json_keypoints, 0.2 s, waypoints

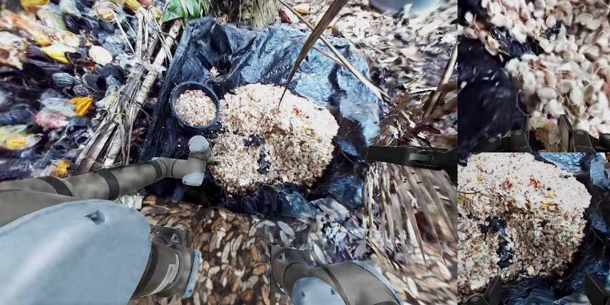R 372 -345 522, 47 -1 -88, -2 -100 0, 88. L 427 156 47, -1 3 -100, 23 -97 -3, 37. Camera 226 -38 807, 37 11 -92, 13 -99 -7
{"right": {"points": [315.1, -343.9, 627.4, 372.8, -291.1, 521.7, 370.7, -398.7, 521.5]}, "left": {"points": [427.9, 151.7, 167.3, 433.3, 128.2, 46.4, 420.5, 183.3, 48.3]}}

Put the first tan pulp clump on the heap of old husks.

{"left": {"points": [427.6, 150.9, 170.8, 429.0, 145.1, 50.5, 424.4, 164.5, 51.2]}}
